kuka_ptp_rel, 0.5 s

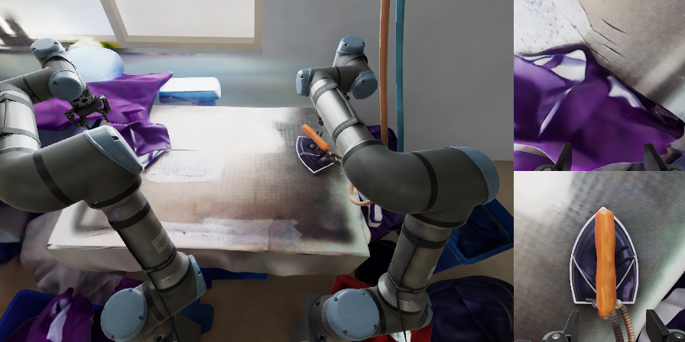R joints -81 -115 -74 -81 90 -22, 675 -324 236, 0 0 -100, 51 -86 0, 62. L joints -56 -116 -71 -82 90 170, 637 554 237, 0 0 -100, -69 73 0, 67. Camera -82 -28 992, 56 -2 -83, -1 -100 2

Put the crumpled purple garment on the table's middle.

R: GRIP(62.3)
L: PTP_REL {A1 -0.12, A2 -0.25, A3 0.32, A4 -0.07, A5 0.00, A6 -0.14}
L: GRIP(67.4)
